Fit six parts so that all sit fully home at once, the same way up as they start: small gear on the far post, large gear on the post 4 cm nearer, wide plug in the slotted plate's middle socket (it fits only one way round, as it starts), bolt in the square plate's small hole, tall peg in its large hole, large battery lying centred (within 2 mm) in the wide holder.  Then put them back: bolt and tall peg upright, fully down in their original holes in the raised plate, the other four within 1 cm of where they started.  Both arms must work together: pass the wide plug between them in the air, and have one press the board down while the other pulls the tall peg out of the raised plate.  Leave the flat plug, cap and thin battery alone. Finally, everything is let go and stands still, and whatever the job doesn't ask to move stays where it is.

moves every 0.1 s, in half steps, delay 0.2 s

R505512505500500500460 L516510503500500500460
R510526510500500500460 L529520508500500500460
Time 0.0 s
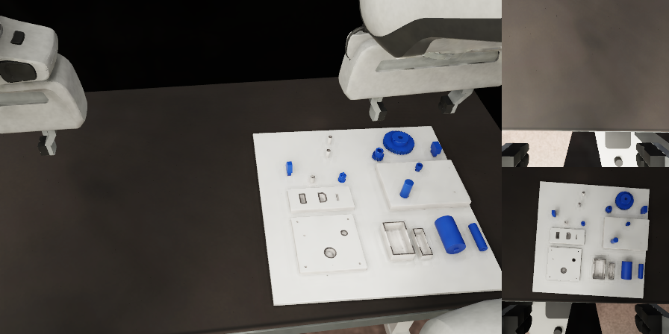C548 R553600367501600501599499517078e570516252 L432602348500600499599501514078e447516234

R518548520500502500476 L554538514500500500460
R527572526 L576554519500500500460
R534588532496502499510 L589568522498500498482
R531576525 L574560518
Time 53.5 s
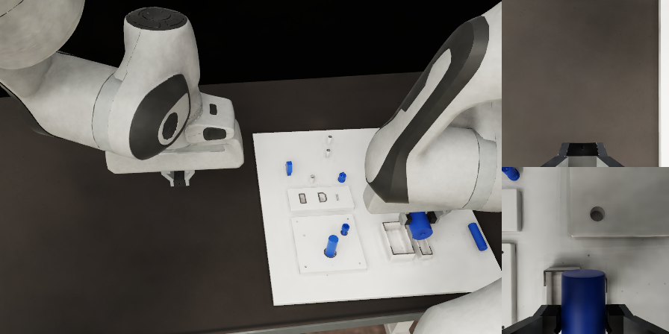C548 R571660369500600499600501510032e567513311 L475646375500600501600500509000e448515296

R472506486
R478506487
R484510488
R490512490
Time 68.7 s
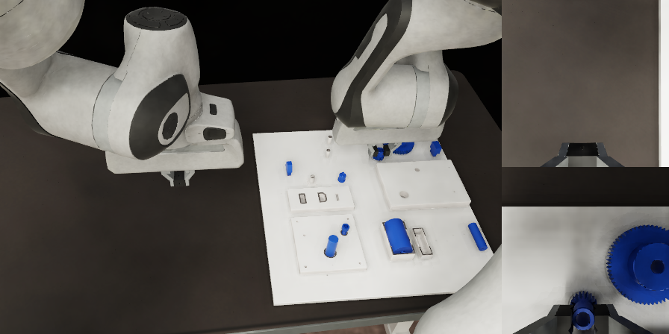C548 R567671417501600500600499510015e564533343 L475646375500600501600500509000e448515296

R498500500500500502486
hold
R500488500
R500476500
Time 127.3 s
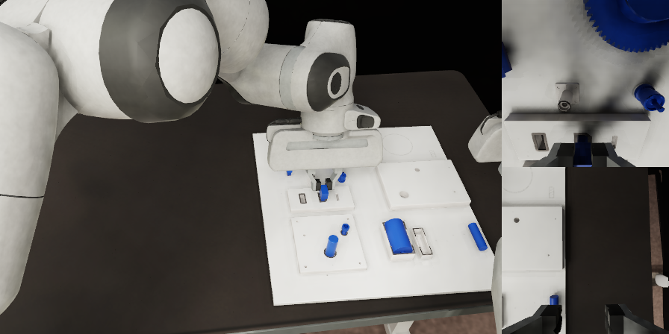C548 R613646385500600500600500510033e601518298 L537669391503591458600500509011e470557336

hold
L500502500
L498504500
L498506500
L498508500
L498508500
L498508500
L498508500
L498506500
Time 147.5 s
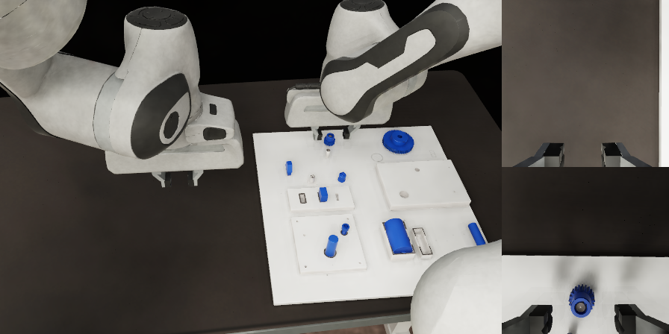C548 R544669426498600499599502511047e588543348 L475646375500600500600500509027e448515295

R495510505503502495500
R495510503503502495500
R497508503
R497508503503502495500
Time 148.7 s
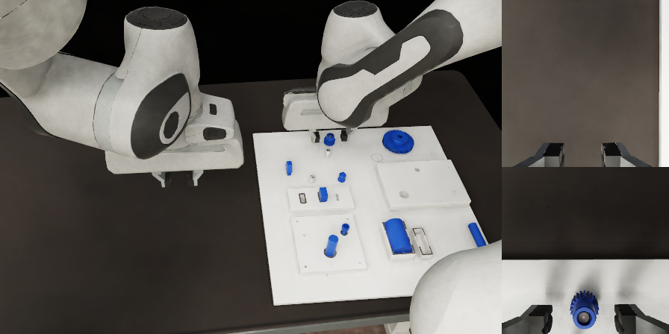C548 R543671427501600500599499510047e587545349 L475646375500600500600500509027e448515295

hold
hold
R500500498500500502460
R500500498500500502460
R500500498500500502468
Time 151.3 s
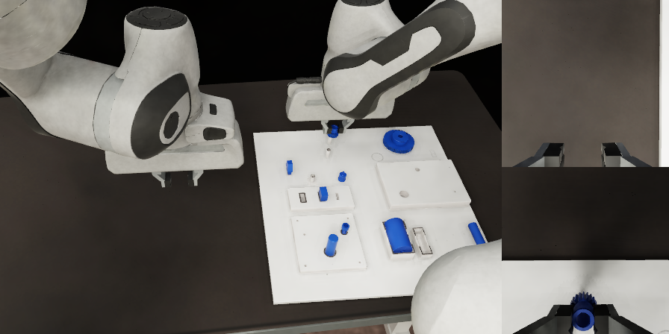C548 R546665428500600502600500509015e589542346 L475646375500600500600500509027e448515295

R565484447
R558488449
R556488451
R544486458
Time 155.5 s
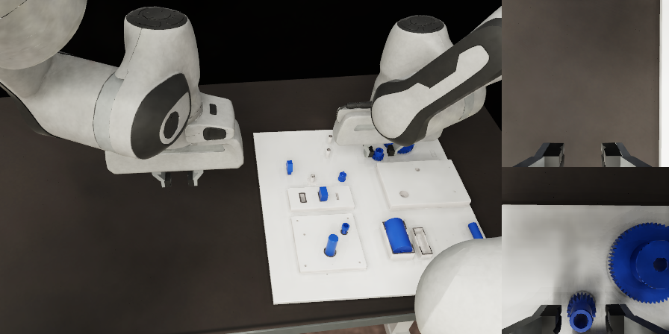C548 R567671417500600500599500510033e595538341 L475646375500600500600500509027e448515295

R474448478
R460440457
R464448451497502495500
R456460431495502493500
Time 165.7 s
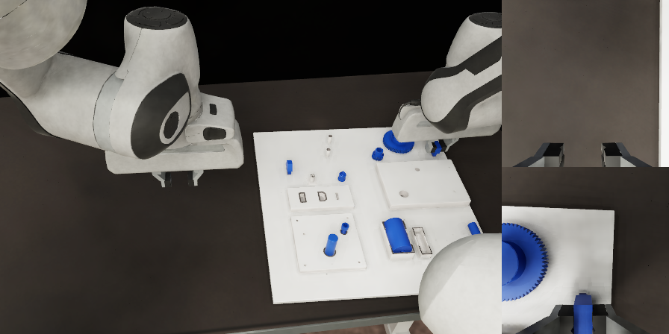C548 R596670421501600501599499514012e602539337 L475646375500600500600500509027e448515295

hold
hold
R500500498498500502538
R500500498498500502538
R500500498498500502534
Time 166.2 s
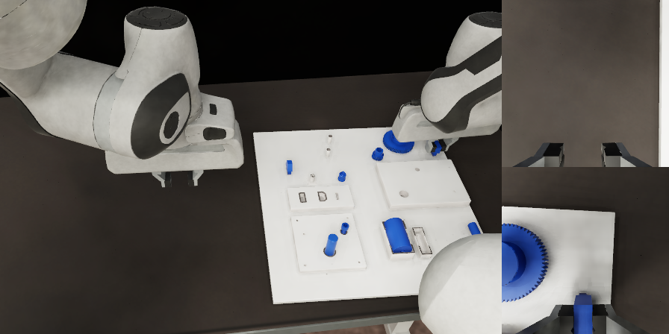C548 R596670421500600501599499515014e602539337 L475646375500600500600500509027e448515295

R500500500500502500512
hold
hold
hold
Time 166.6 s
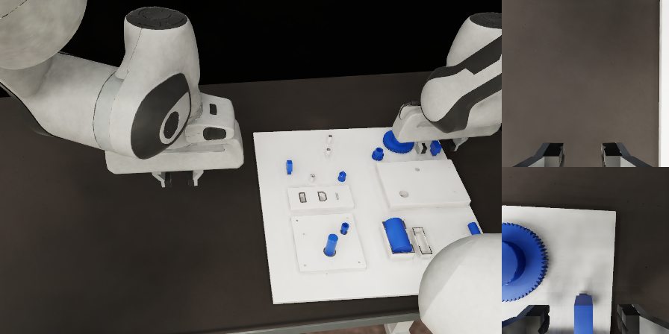C548 R596670421500600500599500515051e602540337 L475646375500600500600500509027e448515295

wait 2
R498498500
R498498500
R498480498
R500462498
R490442479
R480424459
R466432429
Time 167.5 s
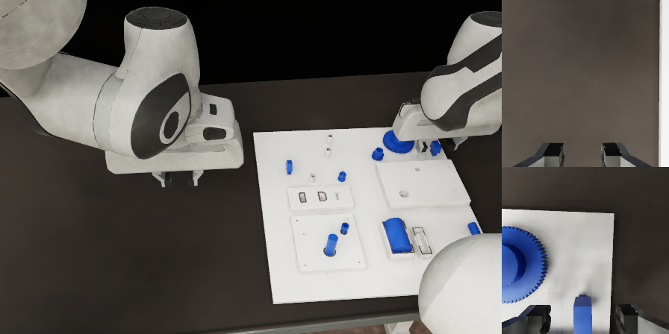C548 R596669422500600501599500514049e601539337 L475646375500600500600500509027e448515295

R460450401
R456468384497498497500
R466480404
R465484406
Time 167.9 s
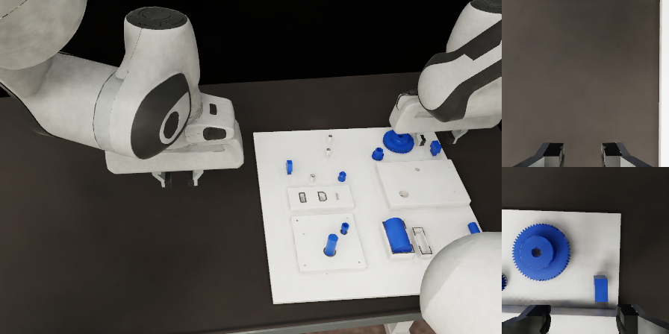C548 R591662416500600501599500514049e598532332 L475646375500600500600500509027e448515295

R463484408502504500500
R457484398
R465484415
R465484408
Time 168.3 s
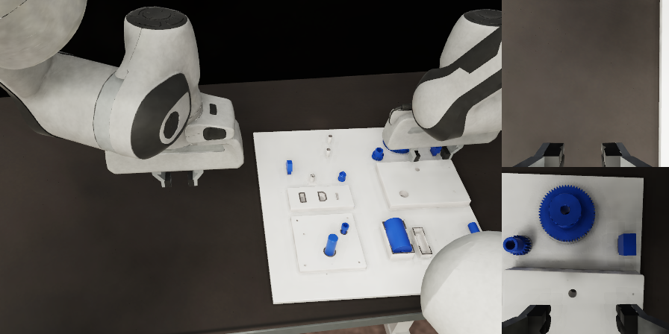C548 R586662406499600499599501513049e594527327 L475646375500600500600500509027e448515295

R463482406
R457484398501504496500
R468484413
R468484411
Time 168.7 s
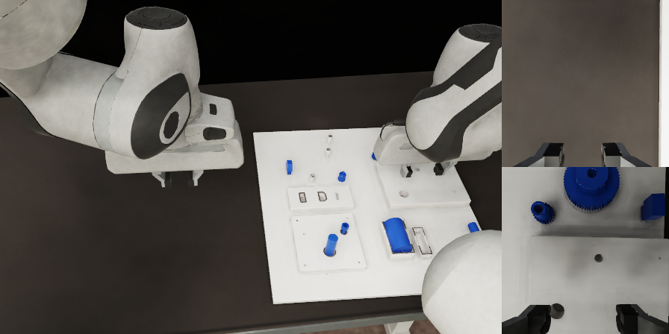C548 R580662395498600500599502512049e590523323 L475646375500600500600500509027e448515295

R467484407
R461486399
R458490393503502497500
R461492395
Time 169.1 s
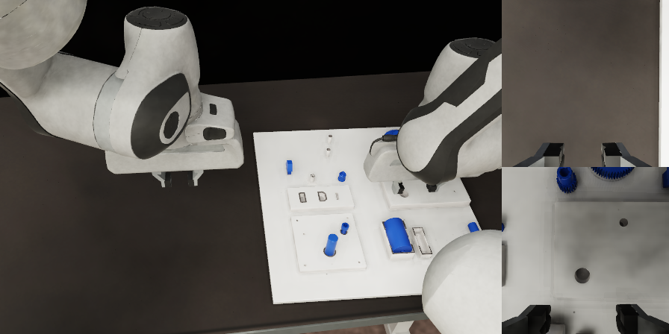C548 R574661385498600499599502511049e585519319 L475646375500600500600500509027e448515295

R469494405501504494500
R482494424501502494500
R492506445
R496516462
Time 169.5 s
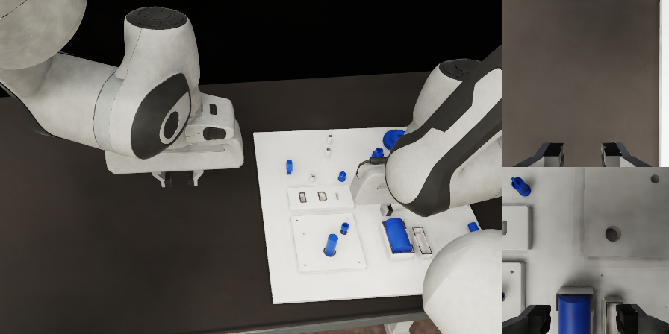C548 R567661373498600499599502510049e580516315 L475646375500600500600500509027e448515295

R498524471
R493528474
R489528477
R487526483
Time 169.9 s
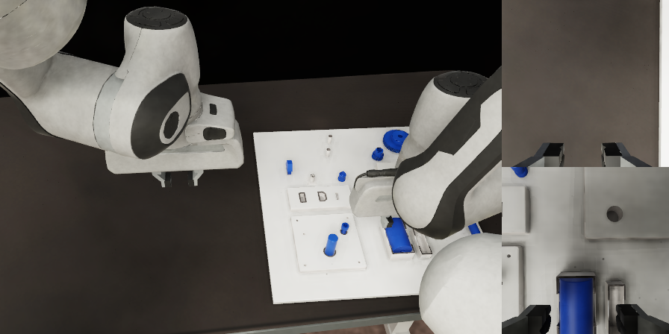C548 R568663369501600500600499509049e579516315 L475646375500600500600500509027e448515295

R490522490
R491520494
R493518496
R493516496
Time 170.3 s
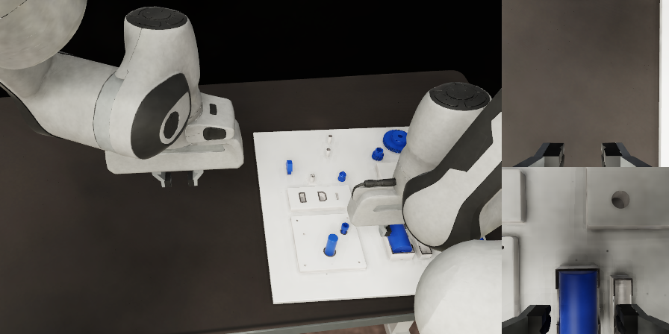C548 R567666367502600500600498509049e580517318 L475646375500600500600500509027e448515295

R493514496
R491512496
R491510496
R491510496
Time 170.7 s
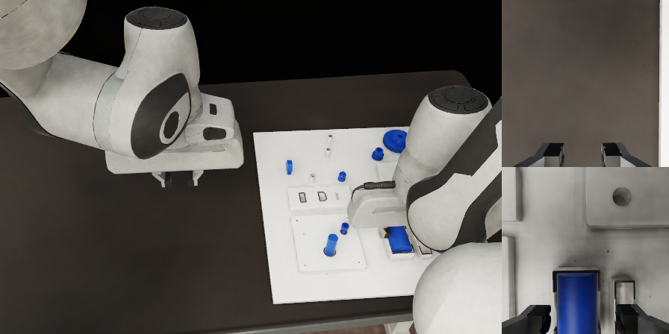C548 R567667367502600499600498509049e580518320 L475646375500600500600500509027e448515295

R493508494
R493508494
R493508494
R491508494
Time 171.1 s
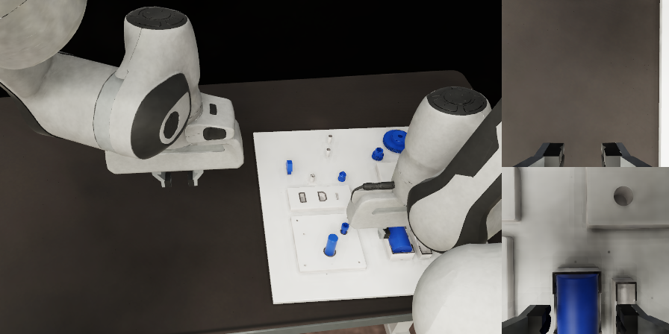C548 R567668367502600499600498509049e581519321 L475646375500600500600500509027e448515295

R493508496
R495508497
R498506500
hold
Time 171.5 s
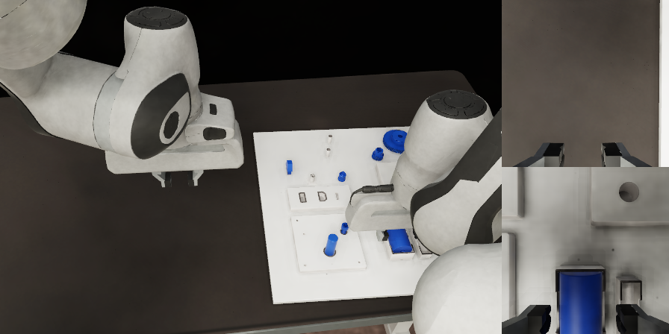C548 R566668367501600500600499510049e581519321 L475646375500600500600500509027e448515295

hold
hold
hold
hold
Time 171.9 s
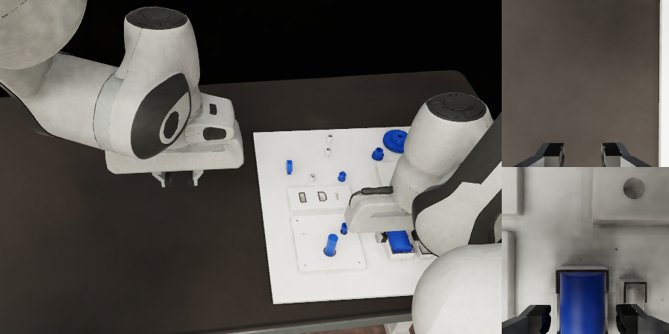C548 R566669367500600500599500510049e582520323 L475646375500600500600500509027e448515295

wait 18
R498500498500502500460
R498502498500502500460
R498502498500500500465
R502502498500500500468
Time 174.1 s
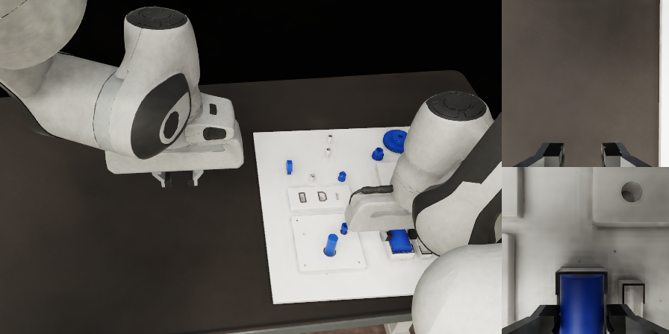C548 R566669367500600500600500510033e582520322 L475646375500600500600500509027e448515296

R500500498500500500468
R500500500500500500468
hold
R500498500
R500496500
R500494500
R500490500
R500488498
R498486498
R500482498
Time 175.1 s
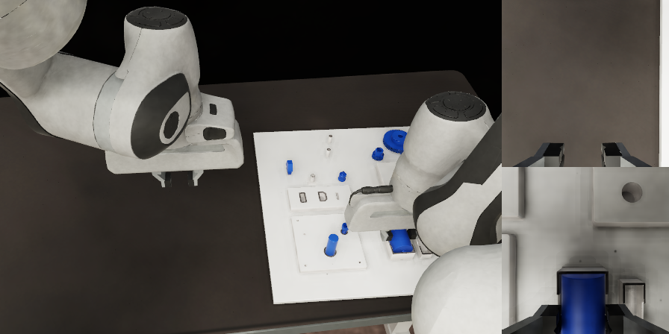C548 R566669367501600501600499510032e581520322 L475646375500600500600500509027e448515296

R500480498
R502476498
R502474498
R502470498
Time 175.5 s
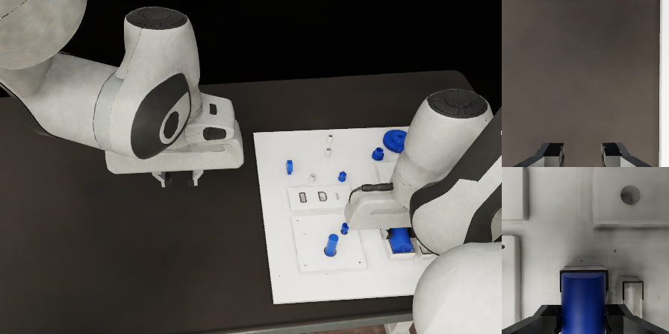C548 R566667367500600501600500509032e581519320 L475646375500600500600500509027e448515296

R511460498
R519452498
R549458500
R578470499
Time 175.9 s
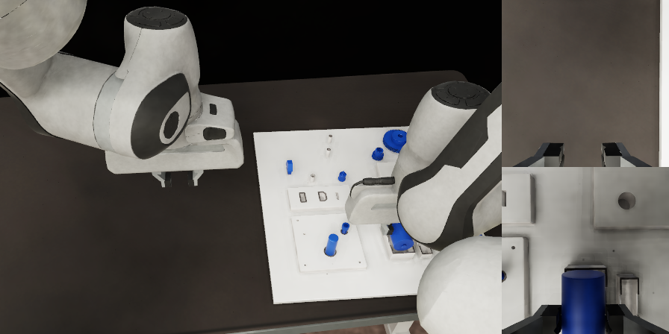C548 R566664367499600500600501508032e579516316 L475646375500600500600500509027e448515296

R597484495
R597498495
R586508498
R575512504
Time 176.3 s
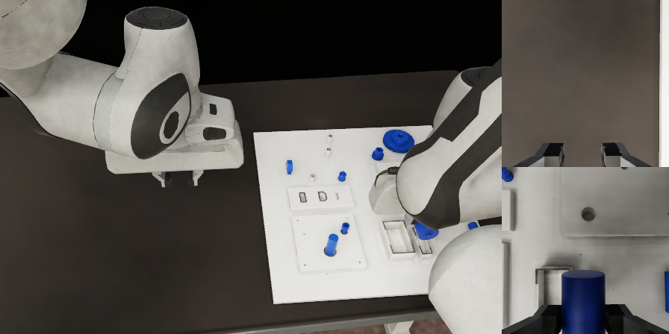C548 R576659368502600502600498509032e576514309 L475646375500600500600500509027e448515296

R554512508497496503490
R530526511497494505490
R512538511496494507490
R502546511496496507490
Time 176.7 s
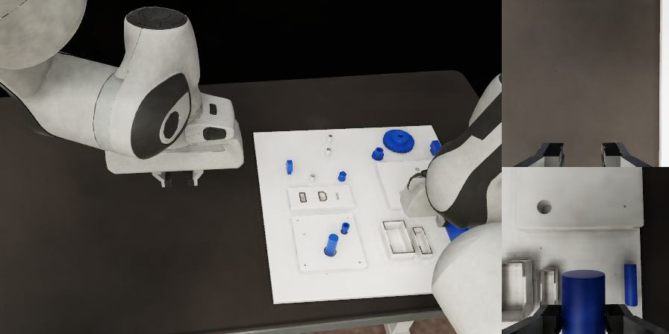C548 R588659368504600502600496508032e580514308 L475646375500600500600500509027e448515296

R493546513496500509490
R490540516498500510490
R490536516498500508490
R493532515501500506490
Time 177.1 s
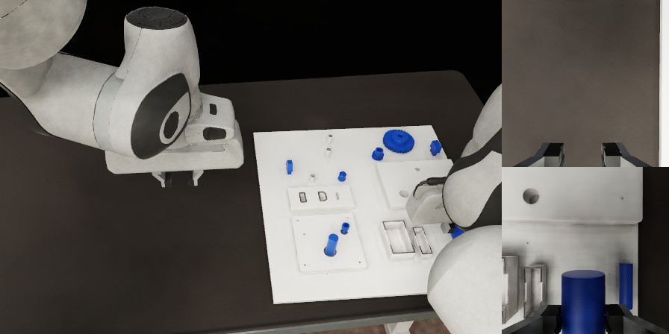C548 R590662367504600500599496510032e584516311 L475646375500600500600500509027e448515296

R493528513
R493526513
R493524513e536522522
R495522513e535520520
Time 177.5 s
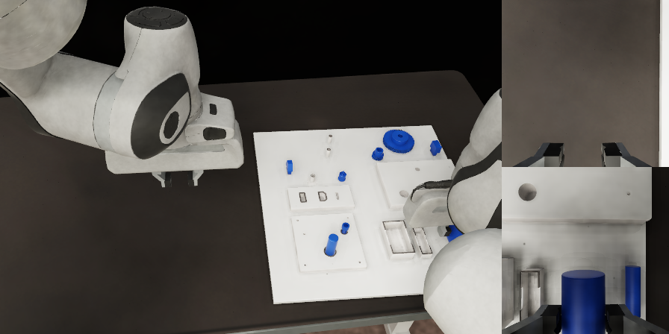C548 R589665367503600500599497510032e587518314 L475646375500600500600500509027e448515296

R495520513
R497520512499500506490
R498518510
R500518510
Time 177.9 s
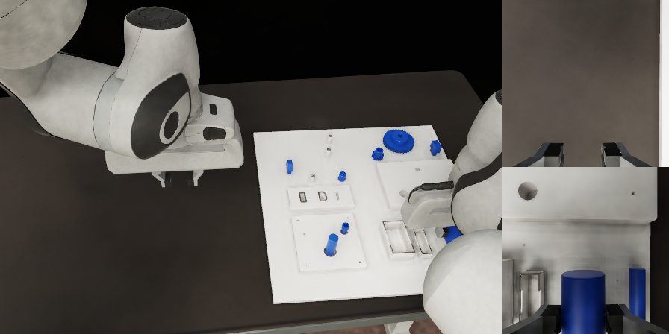C548 R589666368503600501599497511032e589518315 L475646375500600500600500509027e448515296

R500518508
R500518508
R500518508
R500518510
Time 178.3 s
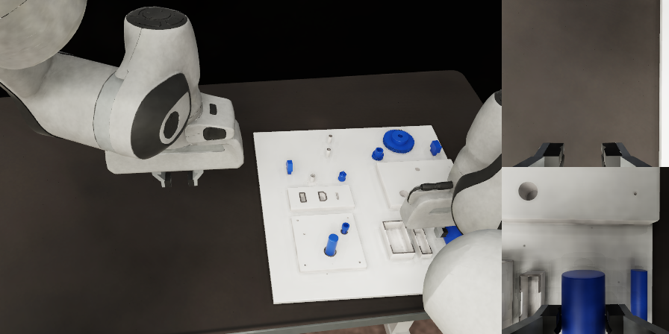C548 R589666368503600501599497511032e589519316 L475646375500600500600500509027e448515296

R500516508
R501514506
R500508502
hold
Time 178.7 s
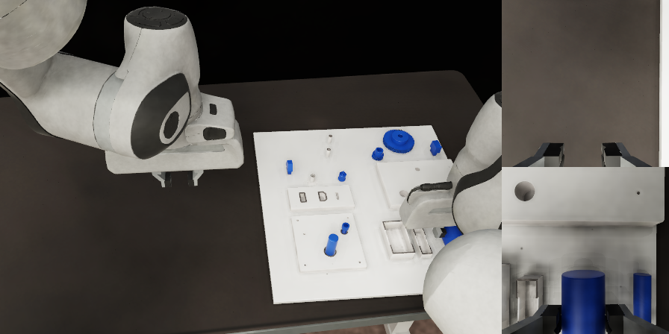C548 R589668369501600500599499511032e591520317 L475646375500600500600500509027e448515296

hold
hold
R500498500500500500516
R500498500500500500516
R500498500500500500516
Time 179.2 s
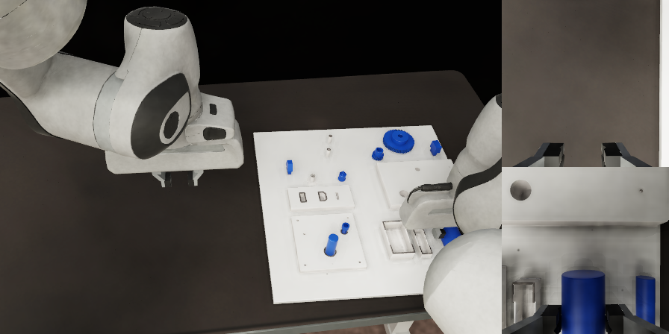C548 R589669369500600500599500511032e592521318 L475646375500600500600500509027e448515296

hold
hold
hold
hold
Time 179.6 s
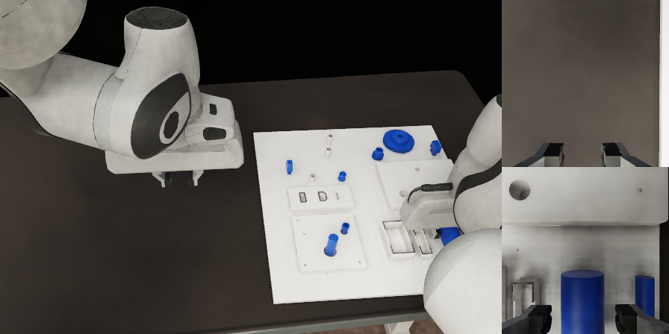C548 R589669369500600500599500510048e593521318 L475646375500600500600500509027e448515296

hold
hold
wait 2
R500480500
R500462498
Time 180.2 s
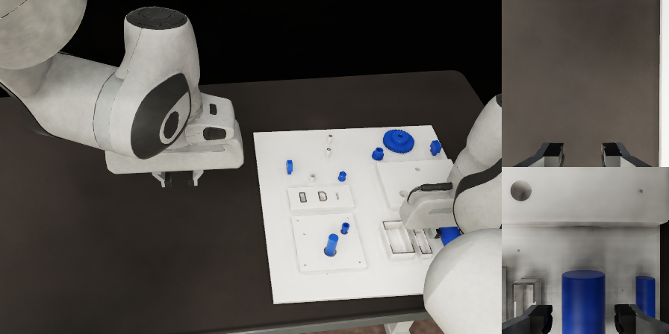C548 R589669369500600500599500510047e593521318 L475646375500600500600500509027e448515296

R493438494
R487416485
R464424470498498491500
R443442453497498487500e333448439
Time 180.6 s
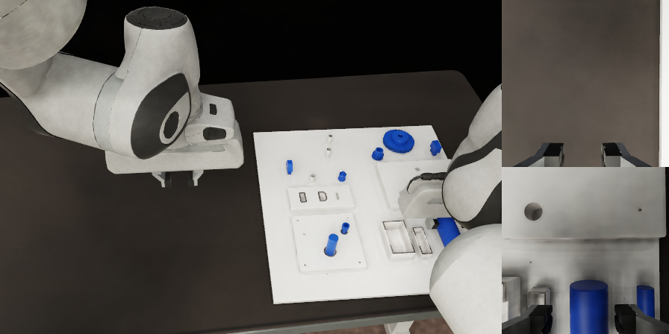C548 R587665372496600501599504509047e591519315 L475646375500600500600500509027e448515296

R438464446495498485500
R432480446496498483500
R428486456497498485500
R422490463499498487500
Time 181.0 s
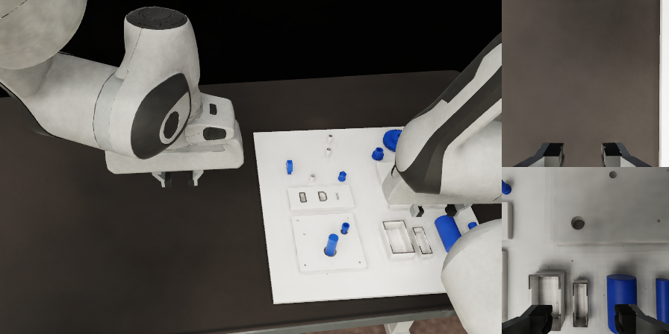C548 R577657370495600501599505509047e576513308 L475646375500600500600500509027e448515296

R447492470500498490500
R447494472500500492500
R443494471500502492500
R431494471500502492500
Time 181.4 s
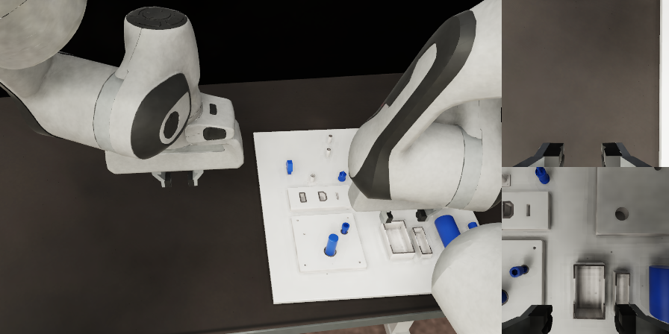C548 R564656367497600500599503511047e564512305 L475646375500600500600500509027e448515296

R420492470502502492500
R419492470502504490500
R420492470502504490500
R450492477502504490500
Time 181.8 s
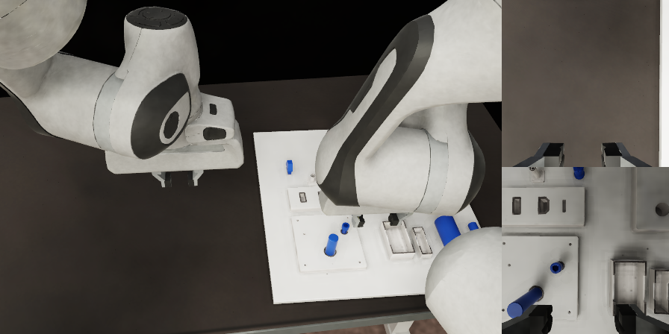C548 R551656365496600499599504511047e560512304 L475646375500600500600500509027e448515296

R458504478502504490500
R465514482502504490500
R473514484502504492500
R484516488
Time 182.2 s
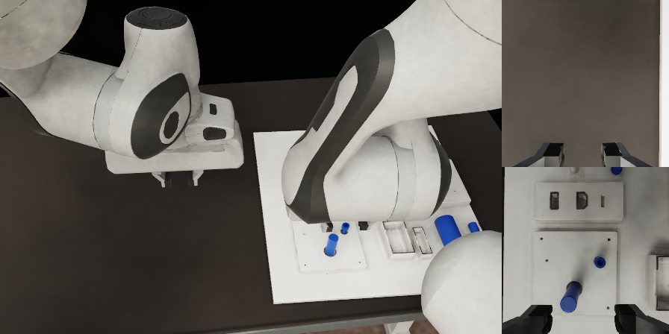C548 R540656362498600499599502511047e556512302 L475646375500600500600500509027e448515296

R488528489501504504500e589516573
R494538490498504508500
R492544490496504507500e575528590
R490546492494504507500
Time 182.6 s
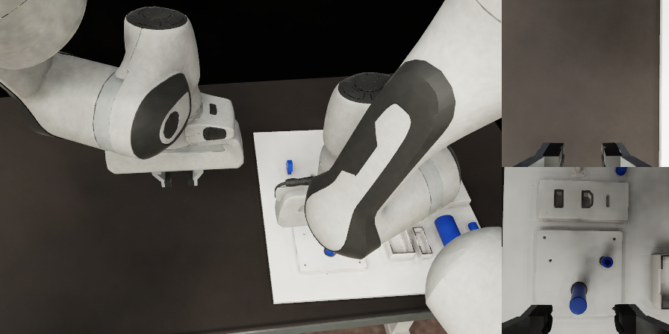C548 R538657361503600502599496511047e561512307 L475646375500600500600500509027e448515296

R489540495495504505500
R490530500
R491522502
R493518503
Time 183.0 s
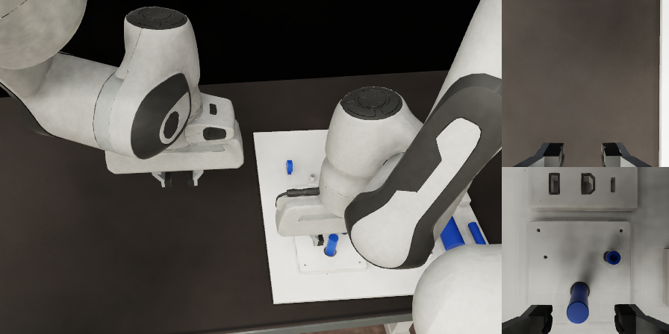C548 R538663360501600500600499510047e570516316 L475646375500600500600500509027e448515296

R496514501
R496512501
R496512499
R496510499
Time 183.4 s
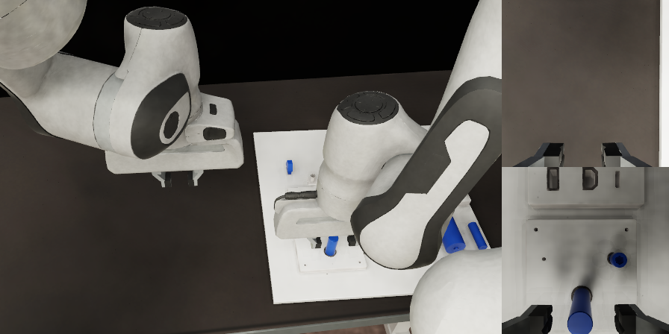C548 R537665360501600500600499510047e571517320 L475646375500600500600500509027e448515296

R496510499
R496510499
R496508499
R496508499
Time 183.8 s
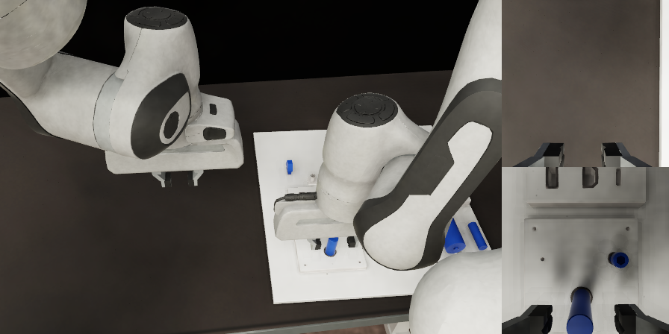C548 R537666360501600500600499510047e571518321 L475646375500600500600500509027e448515296

R496508501
R496508501
R496508499
R498506500
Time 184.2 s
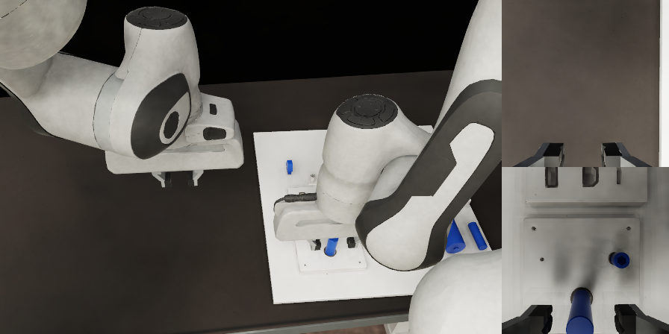C548 R537666360501600500600499509047e571518322 L475646375500600500600500509027e448515296

R498504500e512506509
Re511504506
hold
hold
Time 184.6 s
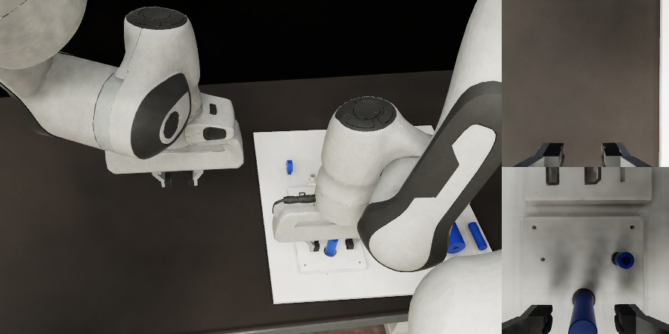C548 R537667360501600500600499509047e572519324 L475646375500600500600500509027e448515296

hold
hold
hold
R502500500500500498460
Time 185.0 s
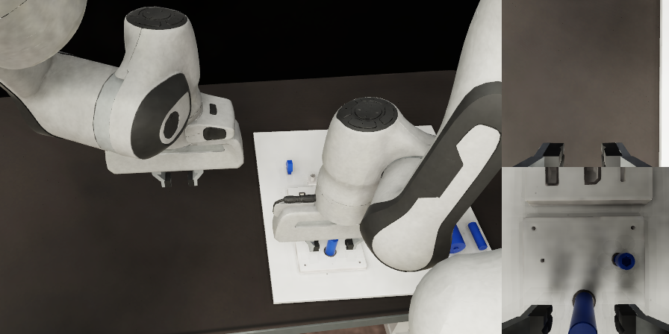C548 R537667360500600500600500509047e573519324 L475646375500600500600500509027e448515296

R502500498500500498460
R502500500500500498468
R502500500500500500485
R502500500500500500484
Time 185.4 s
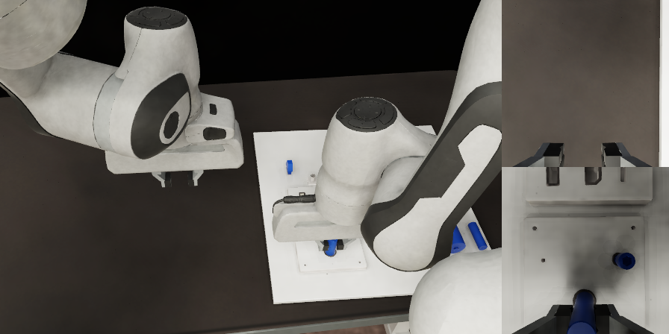C548 R537667360500600500600500509016e573519324 L475646375500600500600500509027e448515296

R502500500500500500484
hold
R502498500
R502496500
R502494500
R502490500
R502488500
R502484500
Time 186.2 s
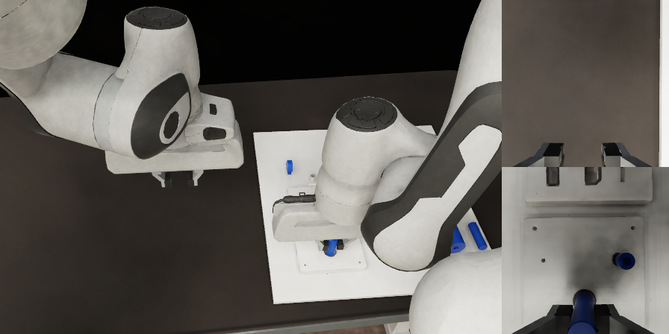C548 R537667360500600500600500509016e573519324 L475646375500600500600500509027e448515296

R502482498
R502468498
R502456498
R502438498
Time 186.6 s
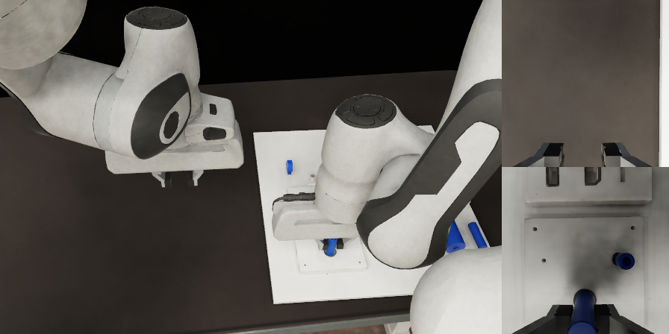C548 R537667360500600499600500508016e574519323 L475646375500600500600500509027e448515296

R505426497507496497490
R514442491508496492490e450458393
R531464482505496489490e457468415
R538484478501498488490e466480441
